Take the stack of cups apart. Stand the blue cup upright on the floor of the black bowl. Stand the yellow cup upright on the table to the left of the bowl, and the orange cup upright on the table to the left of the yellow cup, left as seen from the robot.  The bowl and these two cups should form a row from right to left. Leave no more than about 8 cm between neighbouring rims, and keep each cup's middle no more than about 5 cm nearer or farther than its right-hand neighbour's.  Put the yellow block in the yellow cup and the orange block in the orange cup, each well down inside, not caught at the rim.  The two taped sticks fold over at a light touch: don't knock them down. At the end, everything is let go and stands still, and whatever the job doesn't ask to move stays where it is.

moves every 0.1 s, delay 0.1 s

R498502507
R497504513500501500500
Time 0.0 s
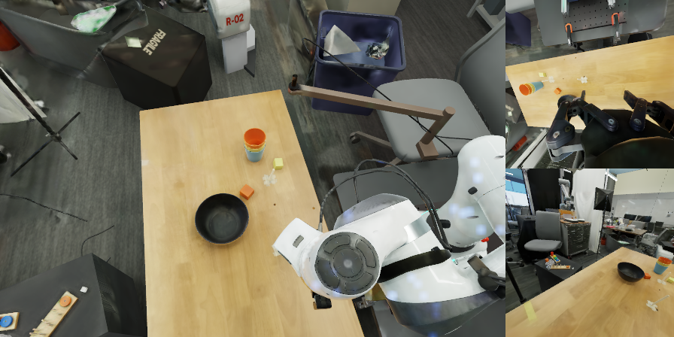C560 R534678292507598520506519402087e632563318

R493508527499502501500
R489511539499503501500
R490509534
R489510537499502502500
R488511539499502502500
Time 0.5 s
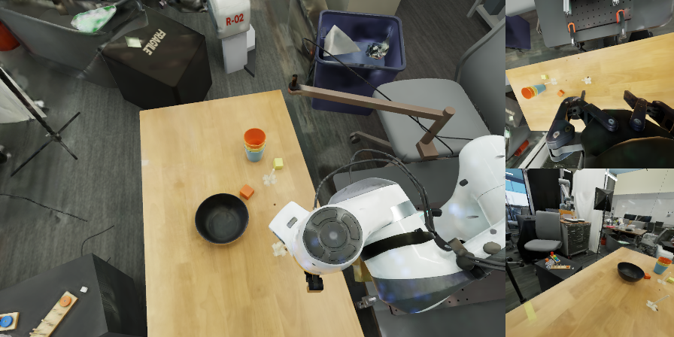C560 R533680301509598518502518402087e631563319

R487513543499502502500
R486514548499503502500
R486515549499503502500
R486515549499504502500
R489511536499502502500
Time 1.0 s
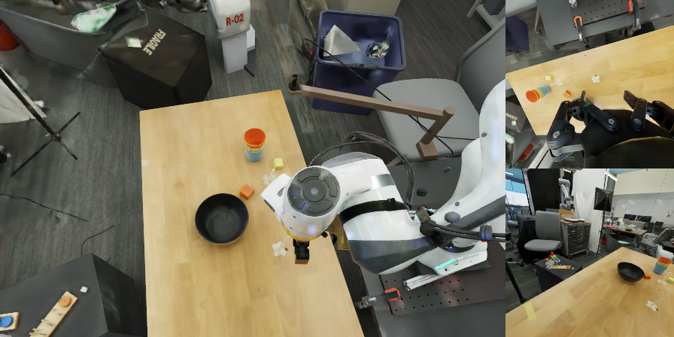C560 R529685316508598516496516401087e628563321

R489511536499502502500
R488511538499503503500
R487513544499504503500
R490511536499502502500
R490511537499502502500
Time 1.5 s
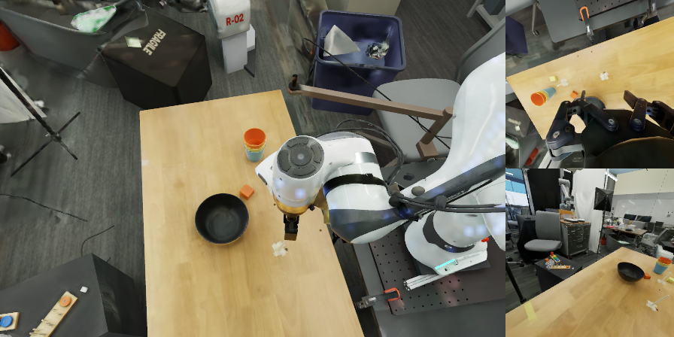C560 R525689330507599513490514401087e624563322

R488512539499503502500
R485512544499504502500
R487509536499503502500
R485510538499503502500
R483510539499504502500
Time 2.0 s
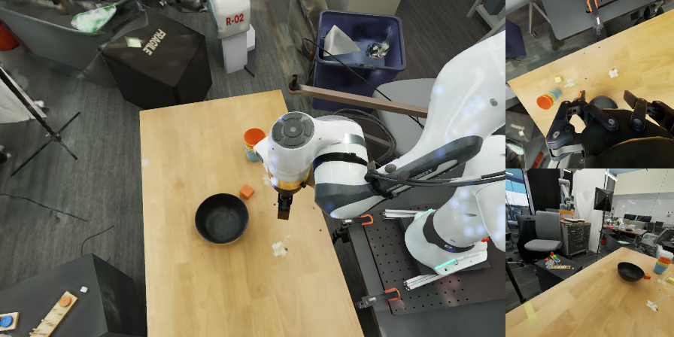C560 R523693343506599510484511402087e619564325

R482512545499505502500
R484509535499503502500
R484511537498503502500
R483512538498504502500
R482513543497505502500
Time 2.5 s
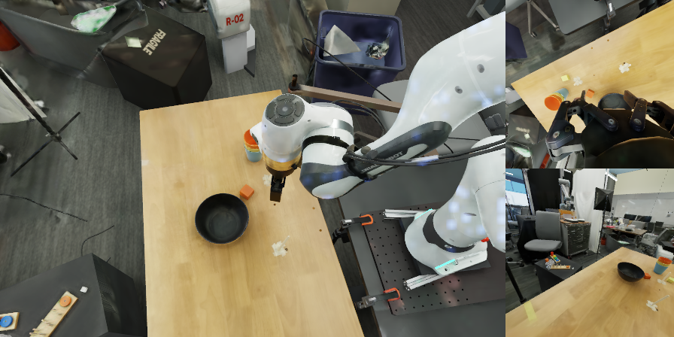C560 R520697356505599509478510403087e613565328

R484510534497504502500
R483511536497504502500
R482512538497504502500
R481513543497505502500
R484510535498504502500
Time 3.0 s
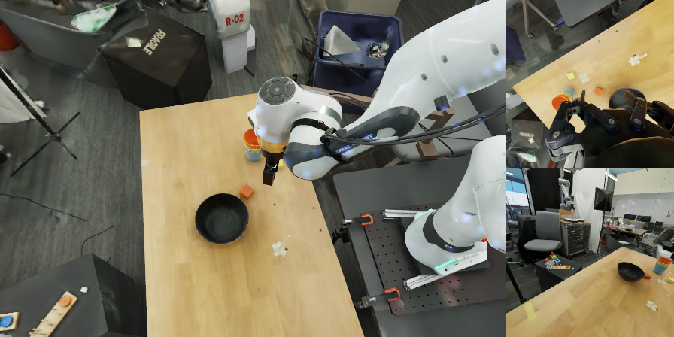C560 R517701369504600506472507404087e606568331

R483512537498504502500
R482513539498504502500
R481514544497505503500
R484511536498503502500
R484512538498503502500
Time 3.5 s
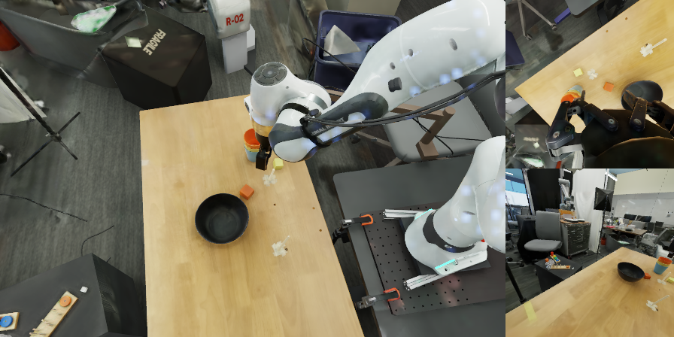C560 R514705382503600504466505406087e598572336

R482513540498504502500
R481514545498504503500
R484511537498503502500
R484512536499503502500
R484512533499502502500
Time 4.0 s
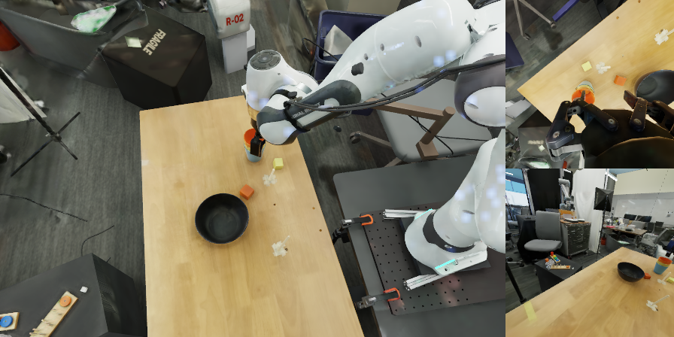C560 R511710395502600502461503408087e591576341

R484511532498502502500
R486510530498502502500
R488509527
R490505519
R491504514
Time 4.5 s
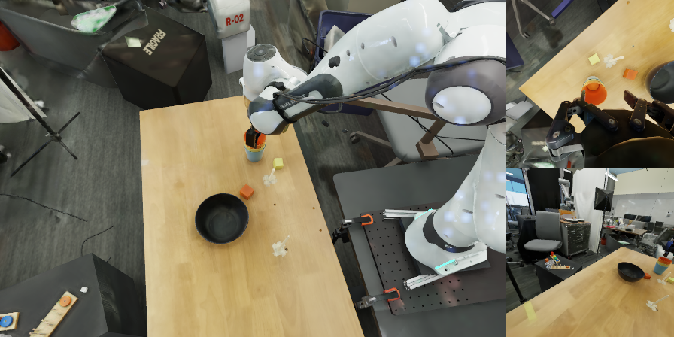C560 R508714405501600502458502409087e586581346

R491503512
R492503511498501501500
R493504511
R494504512
R494504512
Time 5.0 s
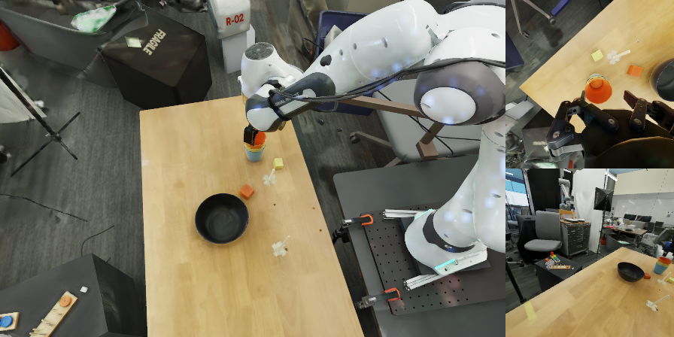C560 R506716409501600502457502410087e584583348

R494503510
R494501507
R495500504
R495499502
R496498502
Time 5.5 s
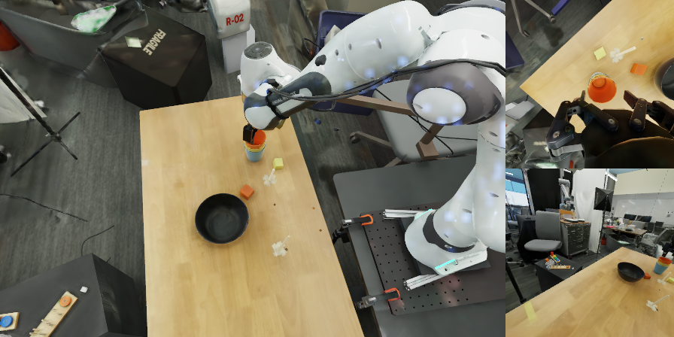C560 R506717411501600502457502410087e583585349

R496498502
R497498501
R498499501
hold
hold
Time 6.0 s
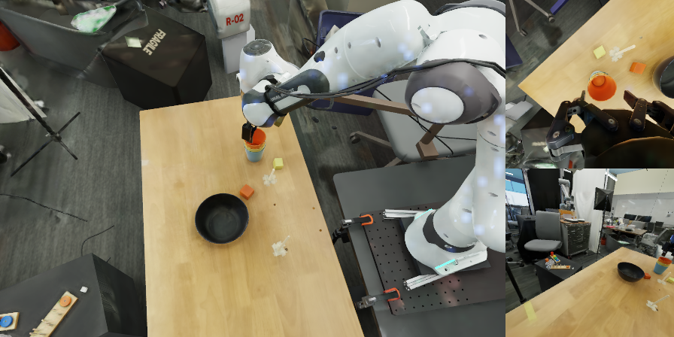C560 R505716412500600500457500410087e582585350

hold
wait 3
R501505500
R501512501
R501517501
R500519502
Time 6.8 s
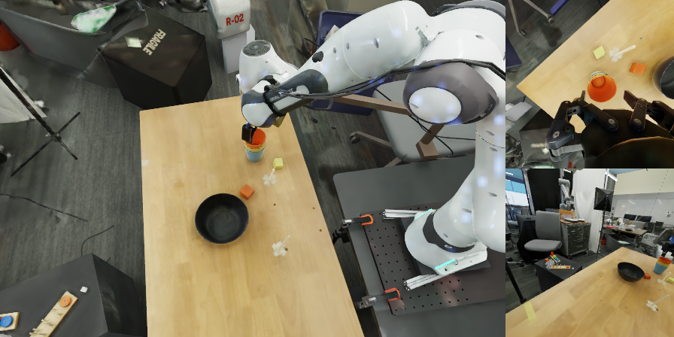C560 R505718411501600499457500410087e582586350

R498518503
R496515504
R495510505
R495509505502500503500
R495509505502500503500
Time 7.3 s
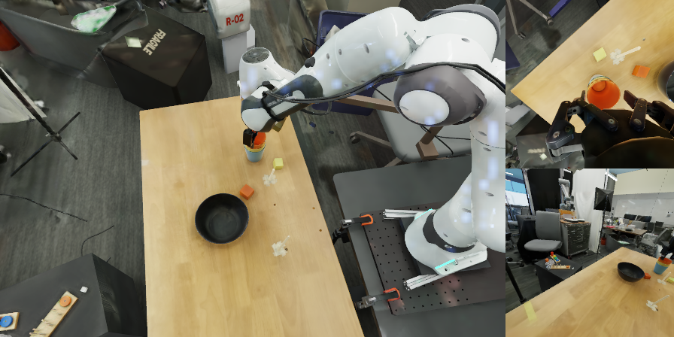C560 R506724411502600498457499410087e580589351

R495510504502500502500
R496511504
R495508504502500502500
R495506504502500503500
R495503505502500503500
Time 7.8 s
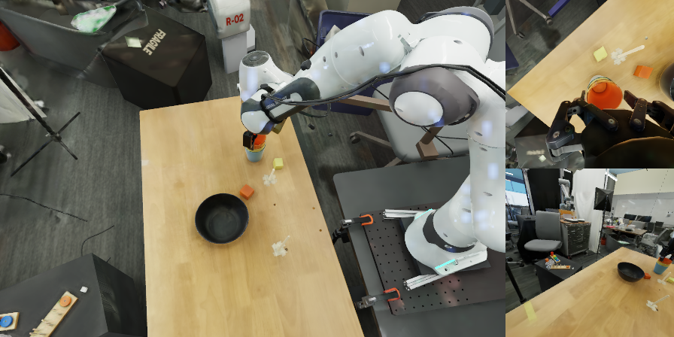C560 R506726411502600498457499410087e578590352

R496501505502500503500
R496501504502500502500
R496501504503500502500
R497501502
R499502501
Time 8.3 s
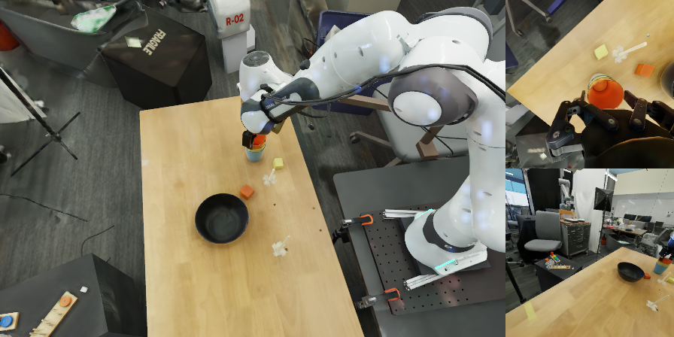C560 R505727412501600499457499410087e578591353

hold
R502500499
R502500499
R502499498
R502499498
R502499498
R502498499
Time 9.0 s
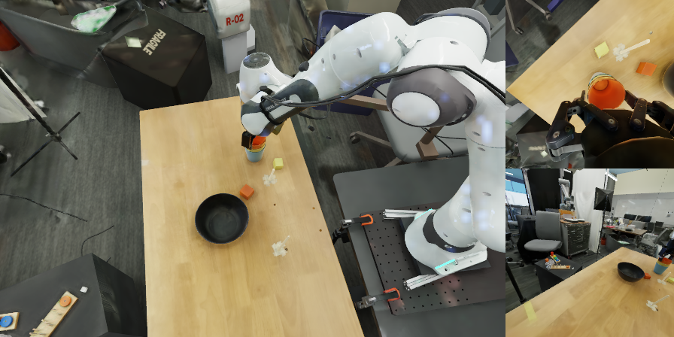C560 R504727412500600500457500410087e578591353

R502498500
R502498501
R502497501
R502497501500501500460
R502497500500501500460
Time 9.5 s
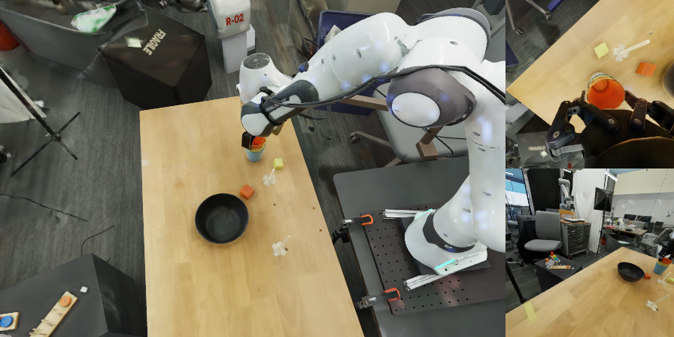C560 R504728412500600500458500409086e578591353

R501497500500500500460
R501498499500500500460
R501490500500500500460
R501483500500500500460
R501467499
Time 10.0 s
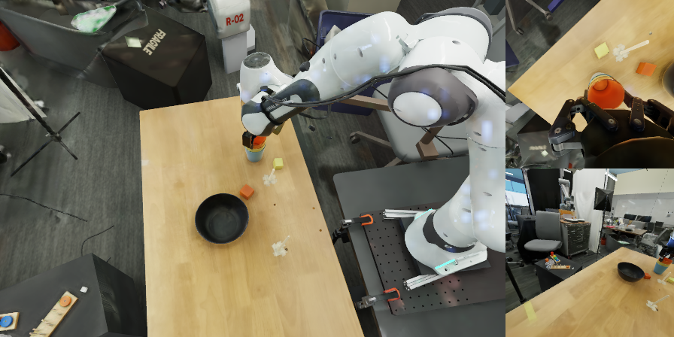C560 R505726412500600500457500410077e579590352

R501454498
R501445484
R501440472498498498490
R501455458498497498490
R501472450498497498490
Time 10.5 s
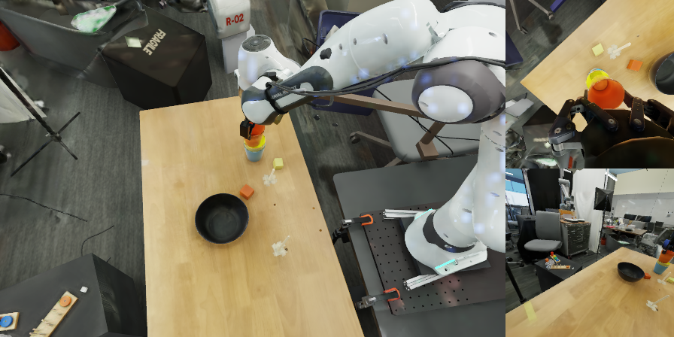C560 R503710410498600502458501409077e584583348

R502486447498497498490
R503495458498498498490
R501498459498497498490
R499499459499497499490
R497499455499496499490
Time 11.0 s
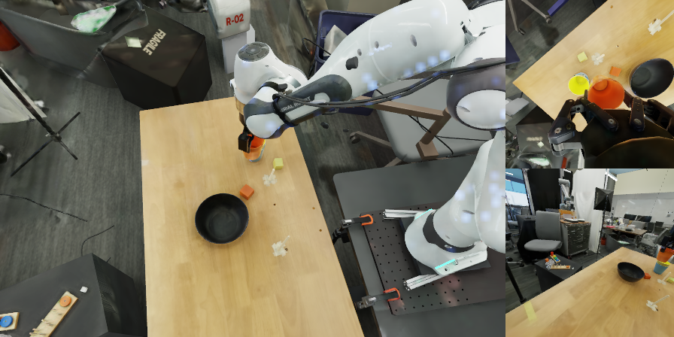C560 R502705393499600500461500408077e589577341

R496498463
R495499462500497500490
R494500462500497501490
R494501457500496501490
R494500464500497501490
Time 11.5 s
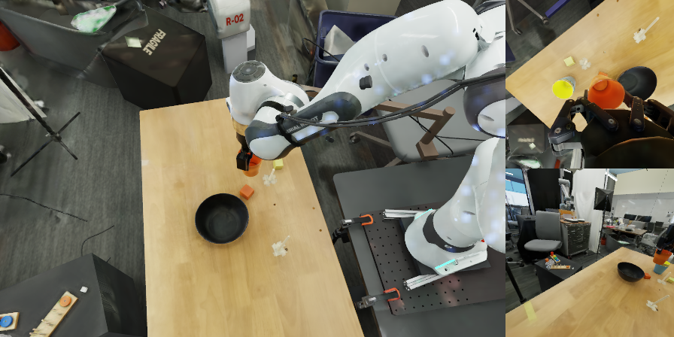C560 R500705377501600500465500406077e591575336

R494501463500497501490
R494501462500496501490
R493502458500496501490
R494502465500497501490
R493502464500497501490
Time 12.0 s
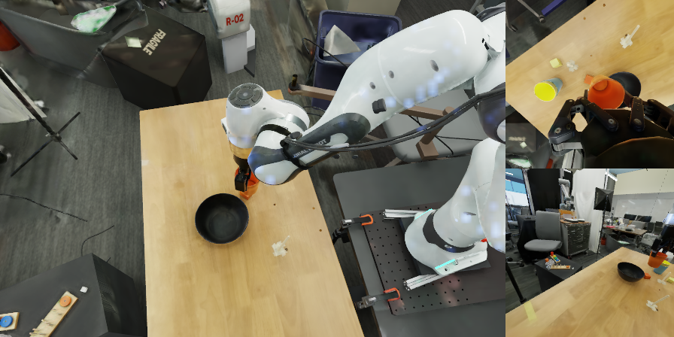C560 R499707362501600500470500405077e592574333

R493503462500496501490
R492504458500495501490
R493503465500496500490
R492504464500496500490
R491505463500497501490
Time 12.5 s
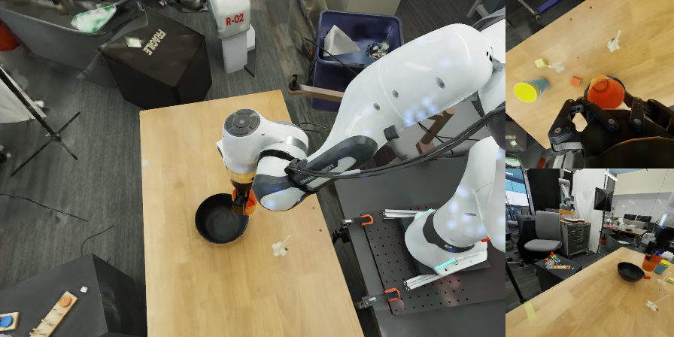C560 R497708347501600500475500403077e591574329

R490507458500496501490
R491507465500497501490
R491509464500496500490
R490511463500496500490
R488513459500496500490
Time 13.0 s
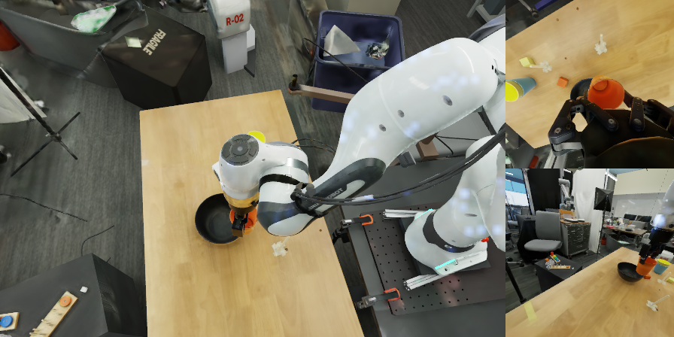C560 R496710332500600500480500402077e591574326

R488513465499497500490
R487515464499497500490
R485516463499497500490
R483517458500496500490
R483514464500497500490
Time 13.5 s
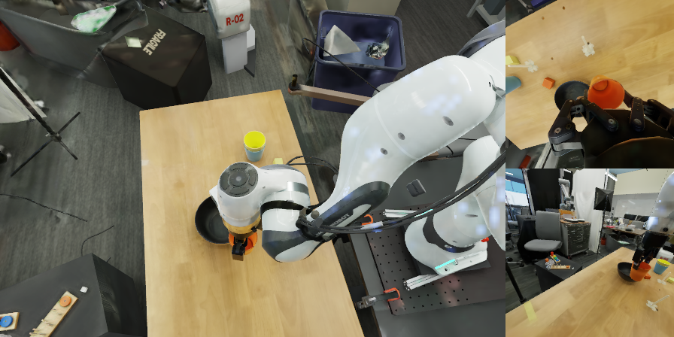C560 R495713318500600500484500401077e589575322

R482516462500497500490
R481517461499497500490
R480519458499497500490
R481517465
R481520463499497500490
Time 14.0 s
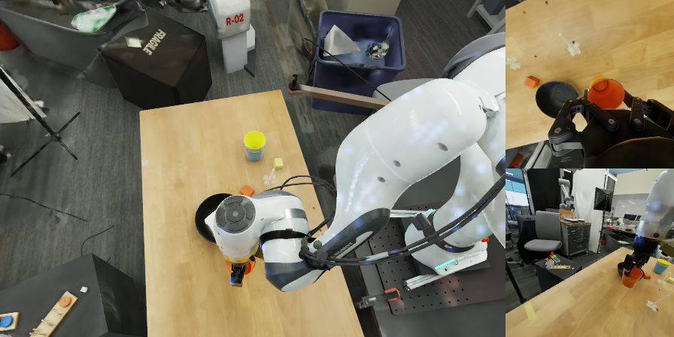C560 R494716303500600500489500401077e585578318

R481522462500497500490
R480524457500497500490
R481522463
R481525464499498500490
R482527468
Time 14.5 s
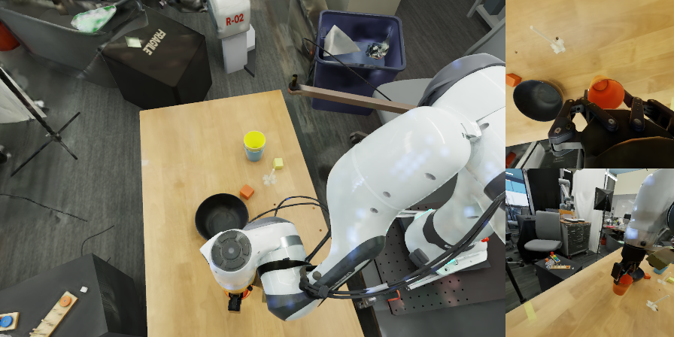C560 R492722289500600501493501400077e580582313

R482528471499498500490
R483527474
R484524477
R485518483
R486517488
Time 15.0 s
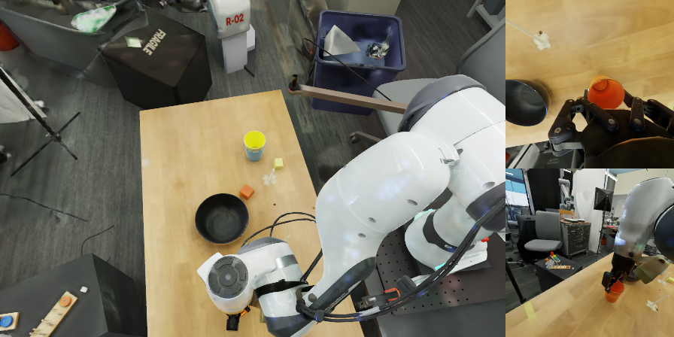C560 R490729281500600501495501400077e575587310

R486516492
R487517493499499500490
R488517494
R488518493
R489518493
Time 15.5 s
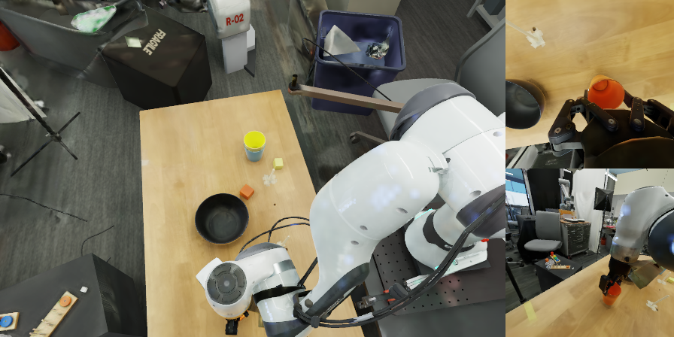C560 R490732279500600501496501400077e573589309

R489517493
R489514493
R489511494
R488509495
R489507495
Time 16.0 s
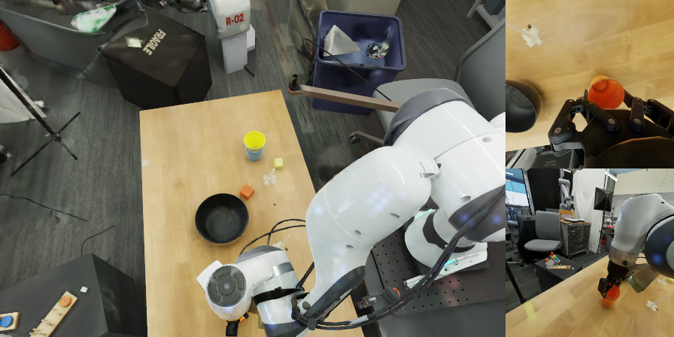C560 R490735278500600500496500400077e571591308

R489507496
R491507496
R494506497
R497504498
hold
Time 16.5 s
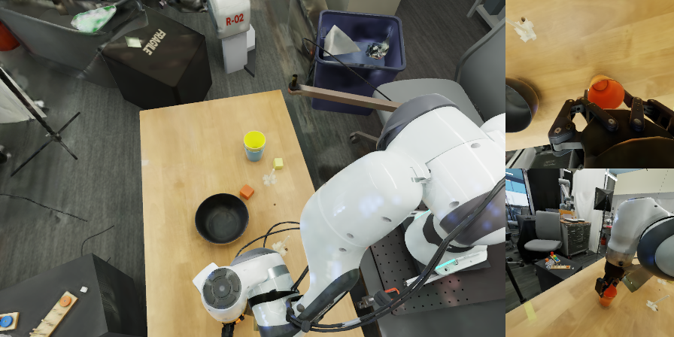C560 R487737277499600500496500400077e569593308

hold
R503499502
R503499502
R503499502
R503499502
R503499502
R503499502
R503499501
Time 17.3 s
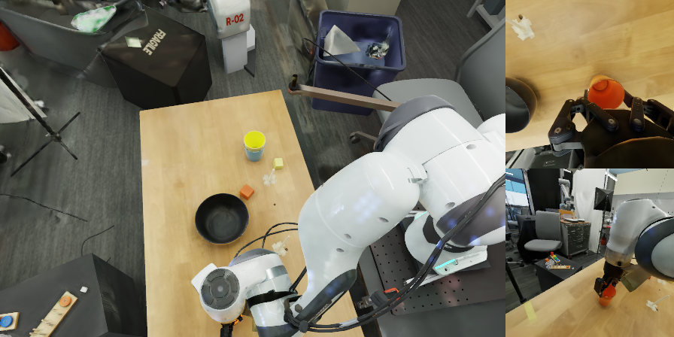C560 R486737277499600499496499400077e569594308

R503499501
R503499501
R503499501501500499514
R502498501500500499510
R502498501500500500510
R500498500500500500506
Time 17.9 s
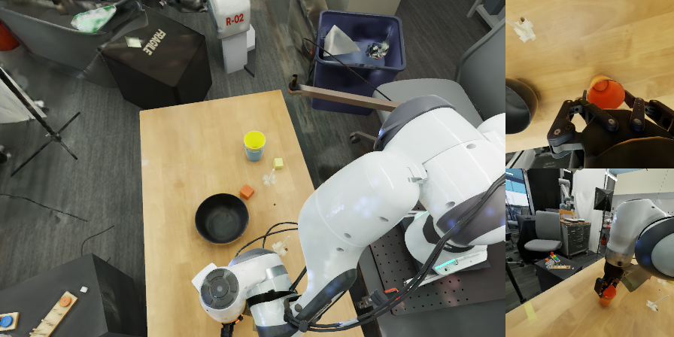C560 R487737277500600500496500400084e569594308

R499490500
R499483500
R500473508
R502466516
R505470530500502501500
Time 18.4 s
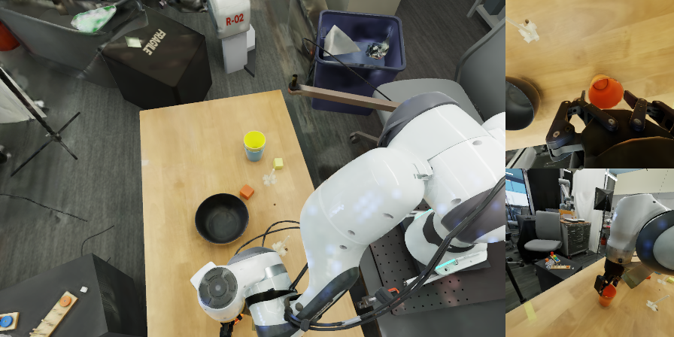C560 R486734278501600500495500400087e570592309

R509477541
R512485547499502500500
R511491535
R510493534499502500500
R509493534498502501500
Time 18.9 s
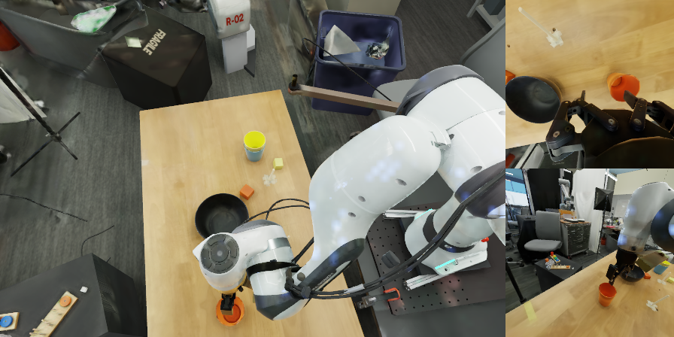C560 R488727293501600501492501400087e575586315

R509493539498503501500
R506493532498502502500
R505493534498503502500
R505493536498503503500
R506493540498504503500
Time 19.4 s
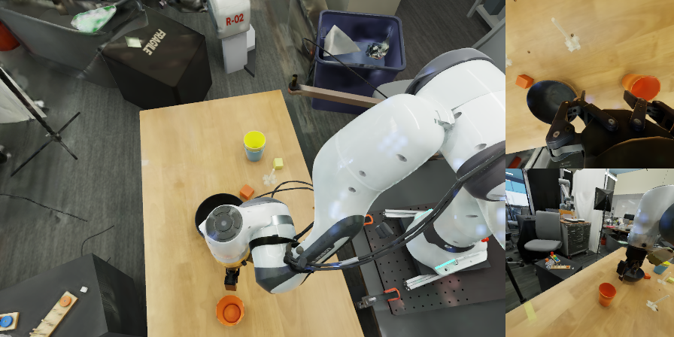C560 R491726307503600502488502401087e577584320

R504494532498503503500
R503494533498503503500
R503495535498503504500
R503495540498504504500
R502495532498503504500
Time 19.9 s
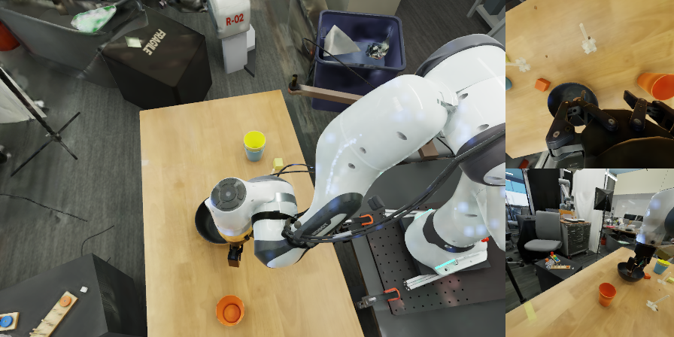C560 R493725321504600502484503401087e579582324

R502495534498503504500
R502495535498504504500
R502495540498504504500
R501496532498503504500
R501496534498503504500
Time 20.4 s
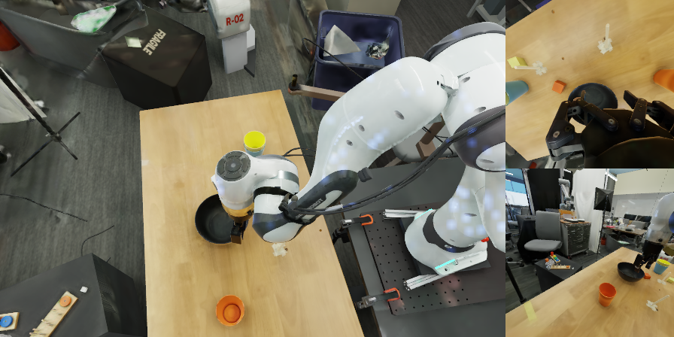C560 R496724336504600502479502402087e581581329

R501496536498504504500
R501495541498504504500
R500496533499503504500
R500496535499504504500
R500496536499504504500
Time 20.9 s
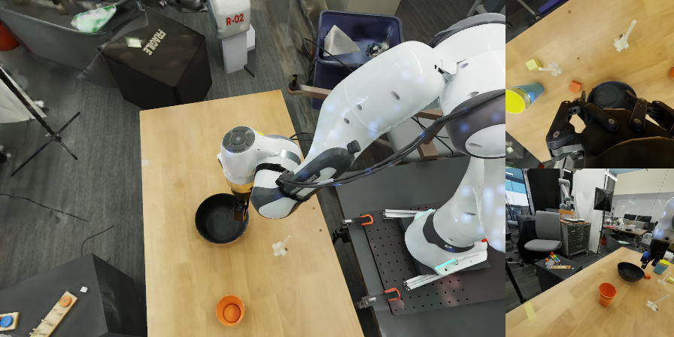C560 R498723351504600501474502404087e582580333

R500496541499504504500
R498496534499503504500
R497496536499503504500
R496496538499504504500
R496496543499504504500
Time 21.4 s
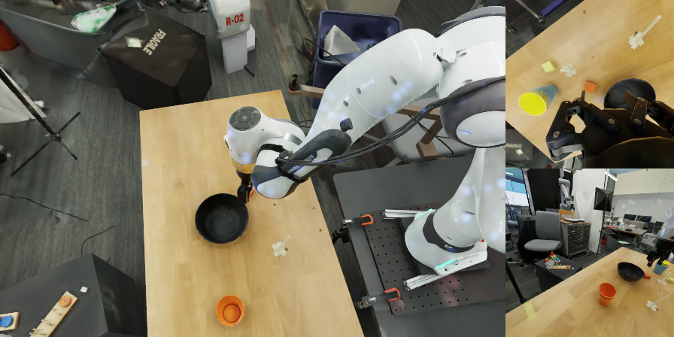C560 R501723364503600501469502405087e584580337

R495497536499503504500
R495498538499503503500
R495499539499503503500
R495500544499504502500
R495502536499503502500
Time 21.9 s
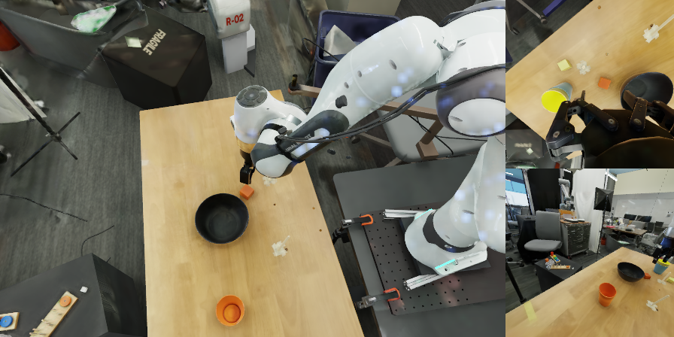C560 R503721379501600501464501407087e585580341

R495504538499503501500
R494505541499503501500
R494505546499503501500
R493505538499502502500
R493506538498502502500
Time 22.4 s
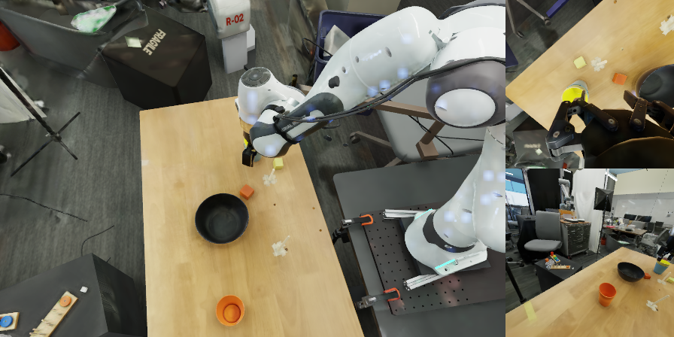C560 R505720393501600501460502408087e585582346

R493506535
R493506535499502501500
R493506533
R492506528
R491506519
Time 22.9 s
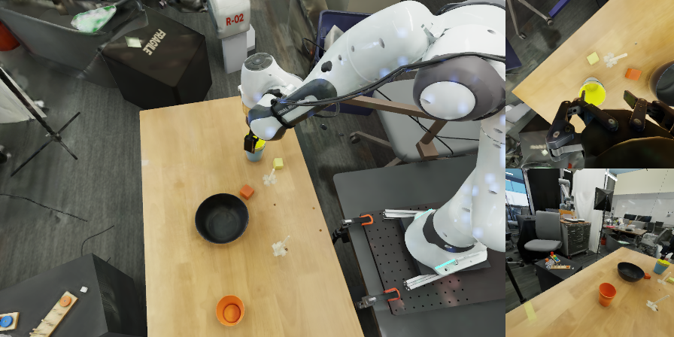C560 R507721405501600501457501410087e584584350

R491506516
R491506515499500502500
R491506515
R492506515
R492507515499501502500
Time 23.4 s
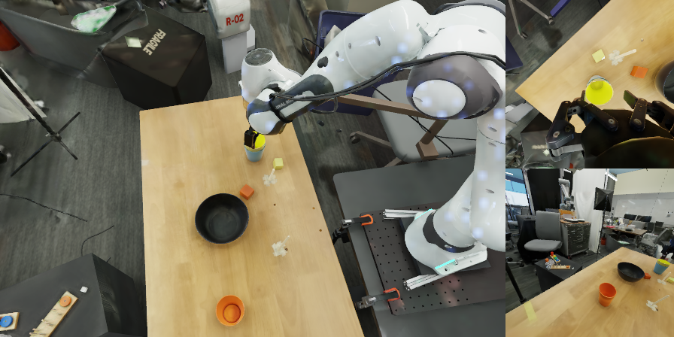C560 R507721410501600501457501410087e583586352

R492507515
R492506514
R492506511
R491505508
R491504506
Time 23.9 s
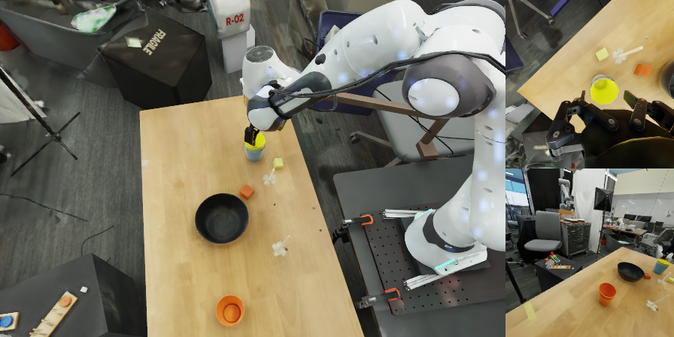C560 R507722413501600501455501411087e583587354

R491504505
R491504505
R493504505
R495503504
R497502502
